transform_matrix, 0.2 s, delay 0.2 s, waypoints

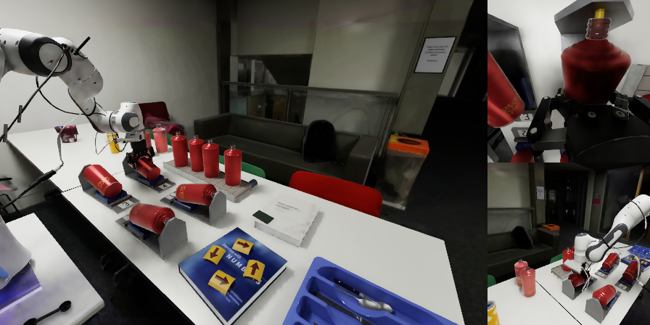R 564 256 73, 0 -5 -100, 100 9 0, 84. Camera 107 -782 570, 72 56 -41, 62 -79 2
matrix: -0.090 0.996 0.003 0.564 0.995 0.090 -0.049 0.256 -0.049 -0.002 -0.999 0.073; gripper: 0.084

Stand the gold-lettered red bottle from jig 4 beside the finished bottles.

matrix: -0.093 0.996 0.001 0.563 0.995 0.093 -0.047 0.253 -0.047 -0.003 -0.999 0.073; gripper: 0.043
